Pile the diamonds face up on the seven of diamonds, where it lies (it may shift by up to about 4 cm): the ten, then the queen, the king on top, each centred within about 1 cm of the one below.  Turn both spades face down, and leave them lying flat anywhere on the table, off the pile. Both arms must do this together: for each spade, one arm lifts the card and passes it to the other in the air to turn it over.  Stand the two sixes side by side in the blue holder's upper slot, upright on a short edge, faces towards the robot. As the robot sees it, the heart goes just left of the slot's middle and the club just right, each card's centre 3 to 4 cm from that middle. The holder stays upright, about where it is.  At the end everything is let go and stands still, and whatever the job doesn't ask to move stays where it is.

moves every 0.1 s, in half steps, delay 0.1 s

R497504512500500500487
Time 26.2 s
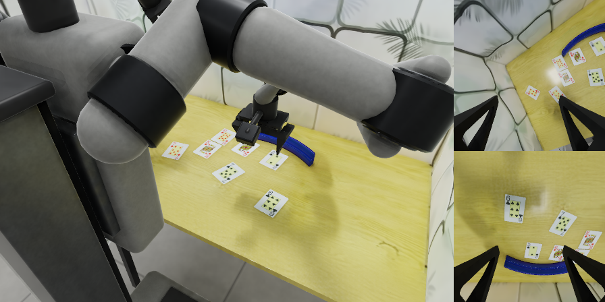C539 R521618399499600501412499548089e548543321 L462563463529580552548535419089e391484394

R496510522500502498487 L501504496
R487522550503504497492 L501504496
R483530568505506495500
R469540587505506497500
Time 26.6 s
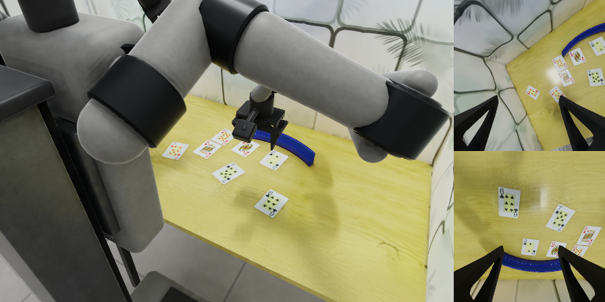C539 R519620406501600503413499549076e548549326 L462563463529580552548535419089e391484394

R463544598505504497500e481570584
R463544606507506496500e475558591
R464534608510504494500
R469528614510506494500
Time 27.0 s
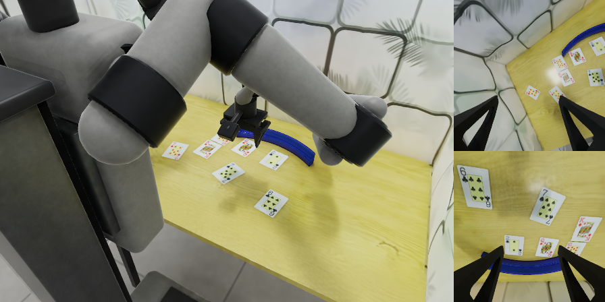C539 R512630424503600506414499552076e543564341 L462563463529580552548535419089e391484394

R464538607507506496500
R465540605507506496500e452528591
R461540604507506496500e446516591
R462536608508506494500
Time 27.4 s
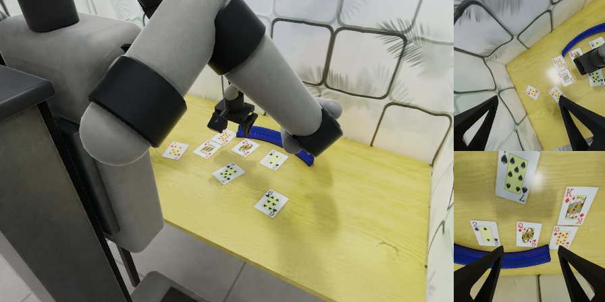C539 R506638445507599511417500556076e534573359 L462563463529580552548535419089e391484394

R461532612509506496500
R463546598507504498500
R470558583505504497500
R478558544
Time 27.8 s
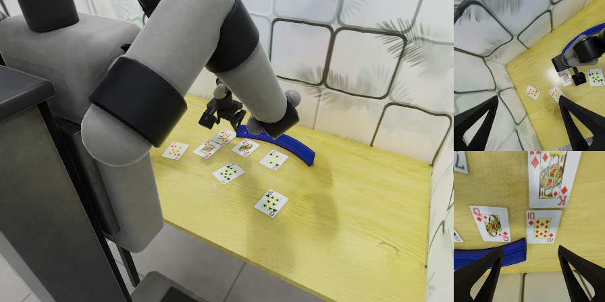C539 R500648466512598516420500560076e521576375 L462563463529580552548535419089e391484394

R486548515
R496530501
R508524494
R508516494
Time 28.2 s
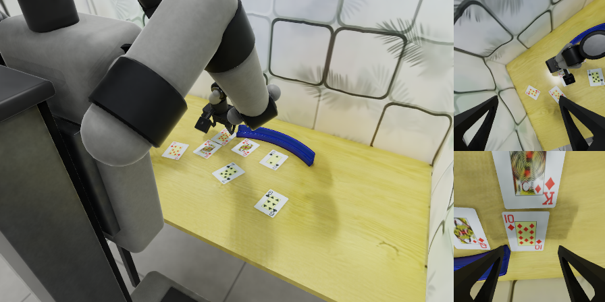C539 R497655471512598518419499559076e513576382 L462563463529580552548535419089e391484394

R509516496
R505510497
R503506497
R503504497
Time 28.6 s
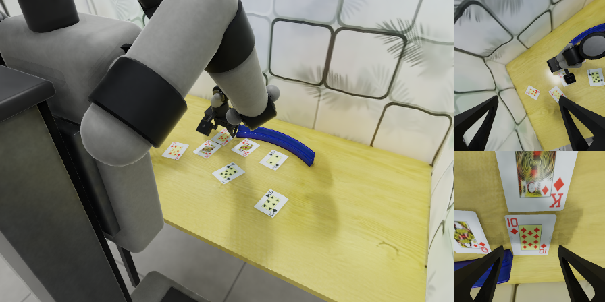C539 R498657470512598517420500560076e512577382 L462563463529580552548535419089e391484394

R503504497
R503504497
R503504497
R505502497
R503502497
R502502499
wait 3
R502504499
R502508500
R500510500
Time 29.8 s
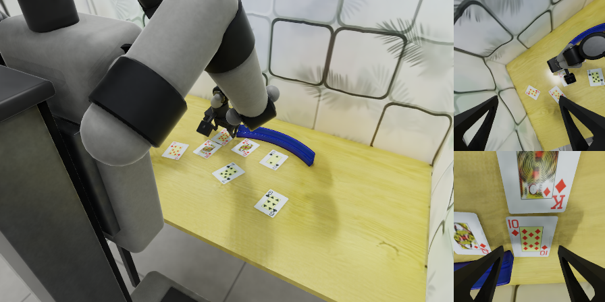C539 R498658470512598517420500560076e512577382 L462563463529580552548535419089e391484394

R496506501
R493504502
R495506503
R498508501
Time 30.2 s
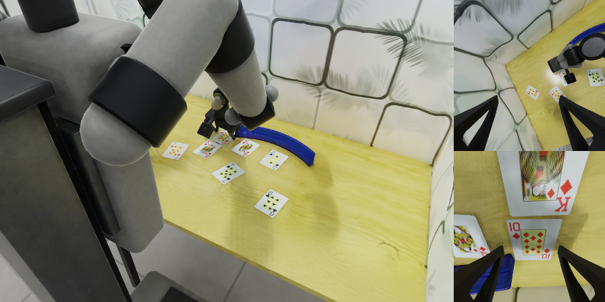C539 R499659470513598516420500560076e512577382 L462563463529580552548535419089e391484394

R496506501
R495504503
R495502503
R495502503
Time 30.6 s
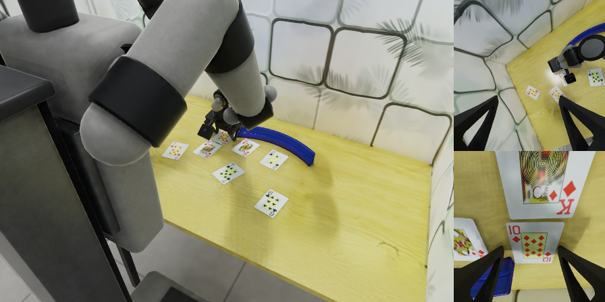C539 R499660470513598516420500560075e511577383 L462563463529580552548535419089e391484394

R498504501
R496504501
R496506499
R496506499502500500478
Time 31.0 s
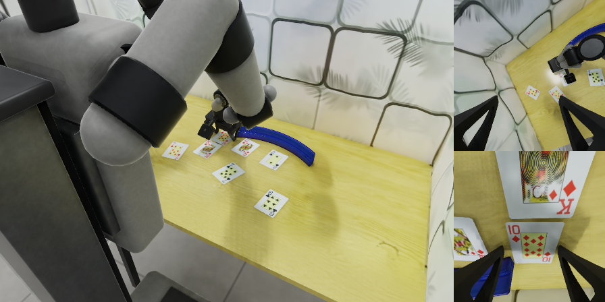C539 R499660470513598516419500559075e511577383 L462563463529580552548535419089e391484394

R496504499502500500478
R496504499500500500488
R494504499500498500493
R496502499500498500493
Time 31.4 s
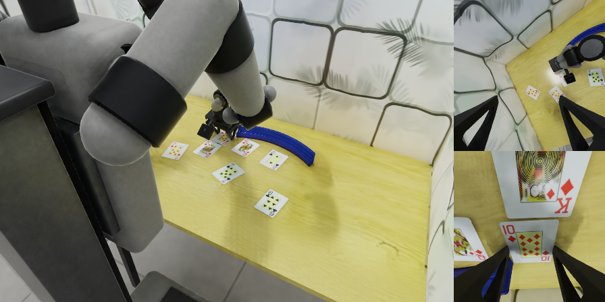C539 R498660470512598517420500560060e511577383 L462563463529580552548535419089e391484394

R499504498500500500493
R500504498
R499504498
R496504499
R496504499
R499504498
R499504498
R499504498
R499504498
R499504498
R496502499
R496502499
R496502499
R496502499
R493492502
R491482504
R483456510
R475430518
R452432502502492500490
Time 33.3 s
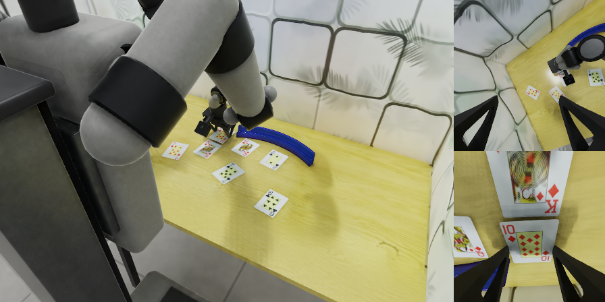C539 R495656470511598516419499559060e511577382 L462563463529580552548535419089e391484394

R431440487502486499490
R412466465500480500490
R409484454500480500490
R409498446498480500490
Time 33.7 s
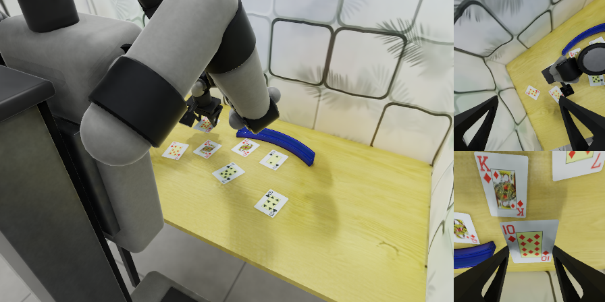C539 R480646468510597520413499550060e513578380 L462563463529580552548535419089e391484394

R410496448498480500490
R411494452500482502490
R412498455500482502490
R445516465500490500490e492504498
